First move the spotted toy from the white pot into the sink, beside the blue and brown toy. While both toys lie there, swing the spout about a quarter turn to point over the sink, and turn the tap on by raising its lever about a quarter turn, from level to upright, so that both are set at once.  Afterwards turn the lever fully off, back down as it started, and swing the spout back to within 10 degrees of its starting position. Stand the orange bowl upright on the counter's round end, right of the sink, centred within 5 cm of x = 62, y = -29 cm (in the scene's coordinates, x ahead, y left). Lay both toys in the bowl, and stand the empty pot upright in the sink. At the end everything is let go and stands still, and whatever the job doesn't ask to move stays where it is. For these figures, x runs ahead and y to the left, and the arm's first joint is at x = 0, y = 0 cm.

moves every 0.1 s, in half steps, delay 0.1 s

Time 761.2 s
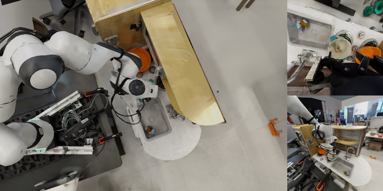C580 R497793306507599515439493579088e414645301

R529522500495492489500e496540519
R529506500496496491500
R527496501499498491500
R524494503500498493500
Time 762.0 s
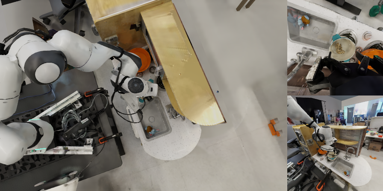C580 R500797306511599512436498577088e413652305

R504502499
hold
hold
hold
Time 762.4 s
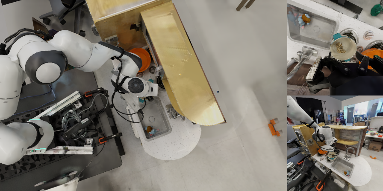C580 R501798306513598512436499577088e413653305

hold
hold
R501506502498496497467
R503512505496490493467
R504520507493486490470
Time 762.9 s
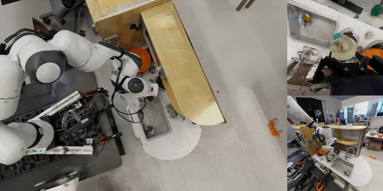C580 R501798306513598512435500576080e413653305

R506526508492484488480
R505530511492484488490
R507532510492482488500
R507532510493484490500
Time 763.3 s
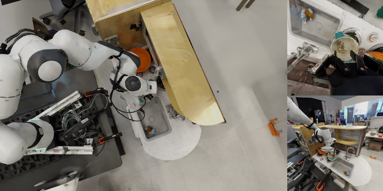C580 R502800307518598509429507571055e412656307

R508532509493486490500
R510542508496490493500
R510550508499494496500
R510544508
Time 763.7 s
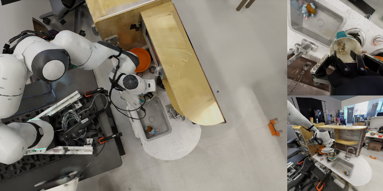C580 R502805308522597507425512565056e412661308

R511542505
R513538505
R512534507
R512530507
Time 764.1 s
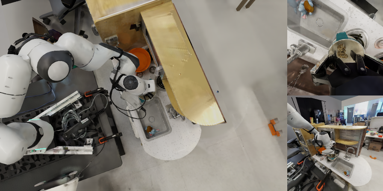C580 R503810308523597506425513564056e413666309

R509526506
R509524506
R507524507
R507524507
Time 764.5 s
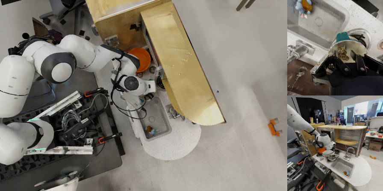C580 R504814308523597506425513564056e414670308

R507520507
R506514505
R504510507
R503506505
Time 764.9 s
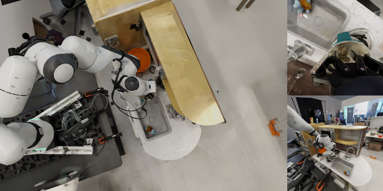C580 R504816308523597506424514564056e414671308

R502506506
R502504506
R502504506
hold
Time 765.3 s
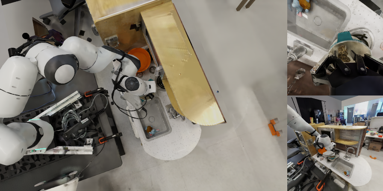C580 R504817309523597507425513565056e415672308

hold
hold
hold
hold
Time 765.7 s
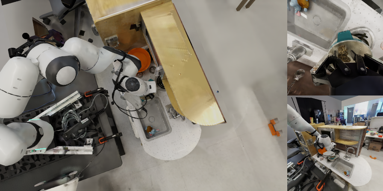C580 R505817309523597508425512565056e416672307

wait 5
R499498498497500499460
R499498498497500499460
R497498499498500501460
R497498499498500501460
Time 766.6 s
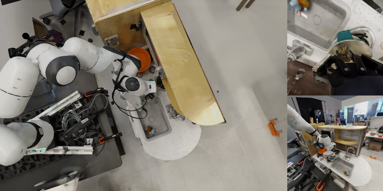C580 R505817309523597508425513565033e416672307

R498498497498500501468
R498498497500502500471
R497476495500502500472
R494452495500502500472
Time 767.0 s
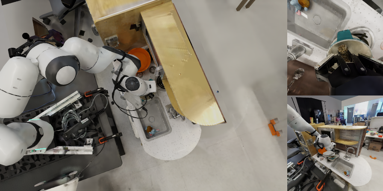C580 R505817309523597508424513564028e415671307

R488408493500502500472
R481372493
R481364472
R479370451503502505490
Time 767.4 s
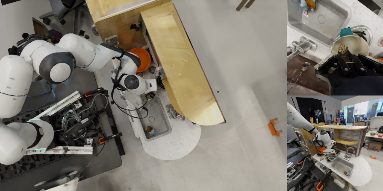C580 R506807308525597506424516564028e414665308

R483412425503502508490
R488450407504502509490
R495480400504500509490
R502496400504498507490
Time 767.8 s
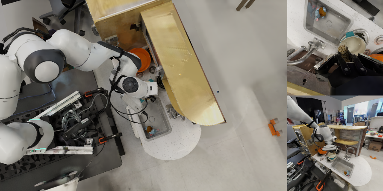C580 R507793296525597505426516565028e413652304

R510500404506498505490
R514498411508498504490
R512496443509496503490
R512502446508496502490
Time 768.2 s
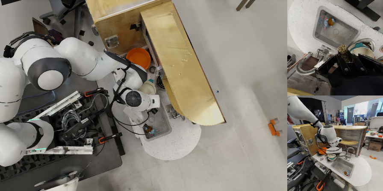C580 R509794282524597503426516565028e418651300

R513508445508496502490
R517516436507498500490
R518544444507498500490
R517570457507498500490
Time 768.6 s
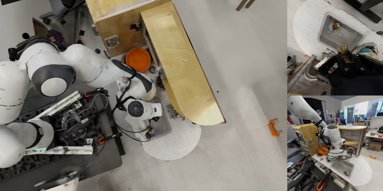C580 R510795273523597504426515565028e422651296

R518594473506498501490
R519612492
R519620504
R520624508505496497490
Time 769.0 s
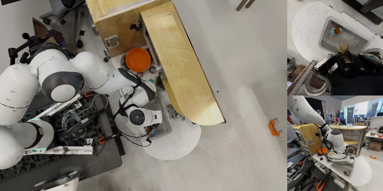C580 R510804267521598505426513566028e427658293

R522594507504496495490
R525592505504498495490
R527590504504498495490
R528584505504498495490
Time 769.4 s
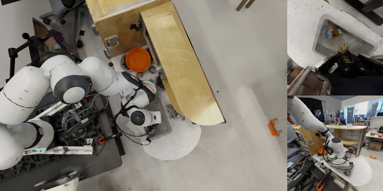C580 R510818267521598506425512565028e430670293

R524584503504498495490
R520578501501498494490
R520564501501500494490
R518556502501500494490
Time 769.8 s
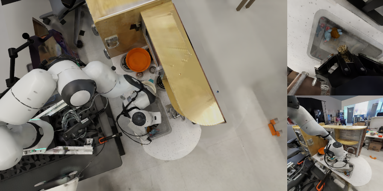C580 R510828267520598506425512565028e431679292

R518550502503500493490
R517544503504502495490
R516540502504502495490
R514532500504500495490e515528473
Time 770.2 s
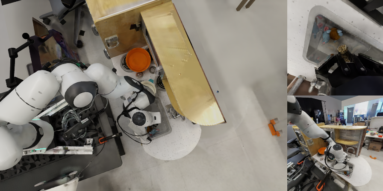C580 R511833268520598506424512565028e431684291

R514530500503502493490e517524472
R513530501504500495490
R513532501
R512530499
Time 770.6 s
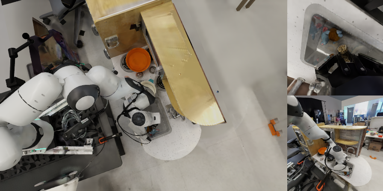C580 R511836268521598507425512565028e433686289

R512524499501498497531
R512520499499498496531
R510516500499498496531
R510516500501498497521
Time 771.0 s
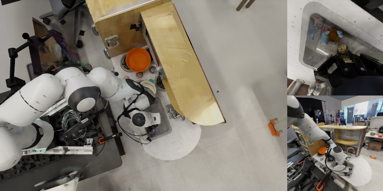C580 R511837268521597507425512565046e433687288

R508514502501498497513
R507514500
R506510498
R503506498
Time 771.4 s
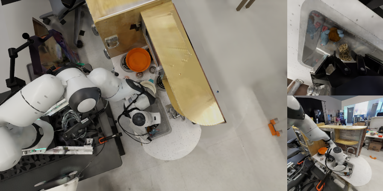C580 R512838268522597507425513565059e433688288

hold
hold
R501496502
R499496503
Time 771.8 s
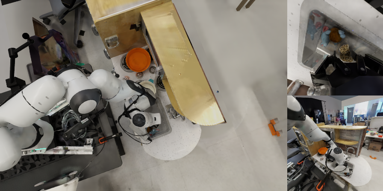C580 R512839267523597507425513564059e434689287

hold
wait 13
R493474497
R489448498
R483404497
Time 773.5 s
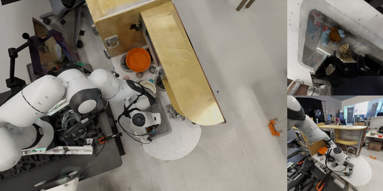C580 R512838267523597507425513565059e433688287

R479368497
R492344488511492498495
R501334480519486499495
R522344468530476499500
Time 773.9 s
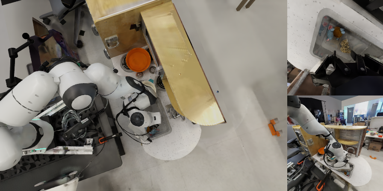C580 R513820266525597507423515563054e433672288

R538358457539470497500
R555376453545464496500
R564390452545462496500
R572406461545460496500
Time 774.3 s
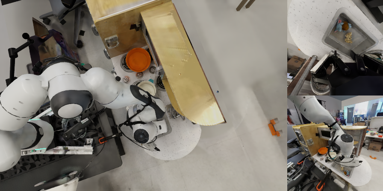C580 R520802261526593526416508554054e436657280

R579420473543460495500
R589440488540460495500
R591458496537460494500
R573482501527466496500
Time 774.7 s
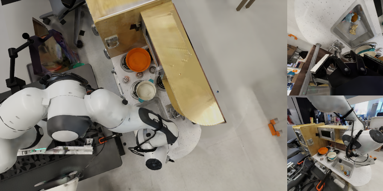C580 R531788255523584550408502540054e441653265

R570502503523468499500
R563518508522470500500
R561524507520472501500
R546528503514476503500
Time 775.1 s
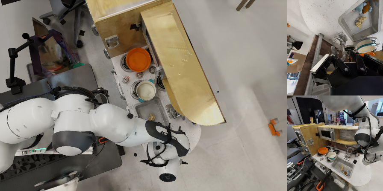C580 R542782256520575563404502528054e445658255

R539526500512478504500
R533524502511480505500
R528520503511482505500
R523520501510484508500
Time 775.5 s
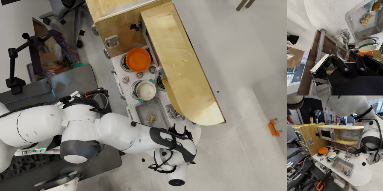C580 R549782256517570569402504520054e447667249

R516520502508486509500
R508522502505490511500
R507522503505490511500
R507520503505490511500
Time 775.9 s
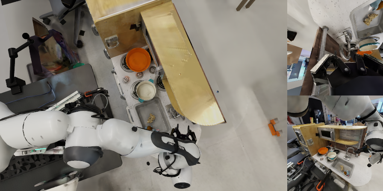C580 R553781256515567573401505516054e448674244

R505520504505490511500
R500522500503490512500
R493524500502492511500
R488524501501494512500
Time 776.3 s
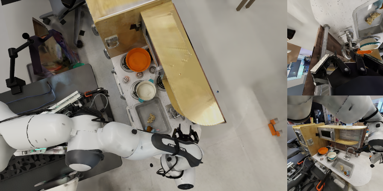C580 R555781256514565575401505514054e448677241

R485522503501494512500
R485520503501494512500
R485518503501494512500
R491514501500496510500
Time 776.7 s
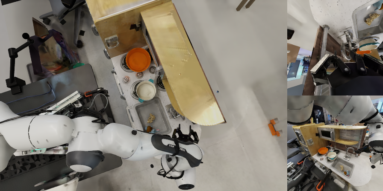C580 R554783256512565575401503513054e448680240

R499506503501498504500
R506496505
R509490506
R506490505
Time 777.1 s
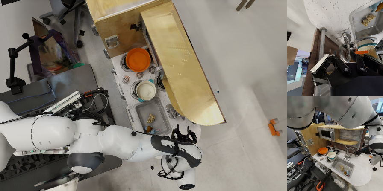C580 R553785256509565575401500512054e448683239

R502492503
hold
hold
hold
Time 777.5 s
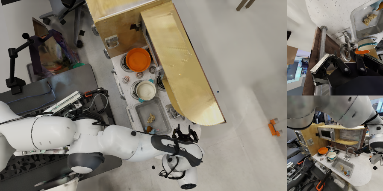C580 R554784256509565575401500512054e448683239

hold
hold
hold
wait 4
R501496502
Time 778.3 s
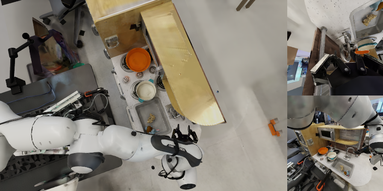C580 R553785256509565575401500512054e448683239

R502506513
R504518524
R506532537
R508544543
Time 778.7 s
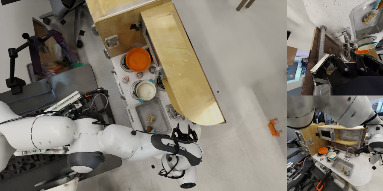C580 R553784258508565576401499511054e448683239

R510554544
R515558543
R518552534
R522542526
